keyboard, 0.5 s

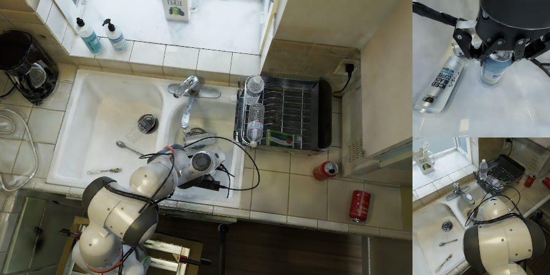R 14 1411 290, 10 98 16, 98 -6 -21, 66. Camera 1289, 0 96 29, 100 0 0

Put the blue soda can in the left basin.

> a14 r62 s2 i1 j1 x1
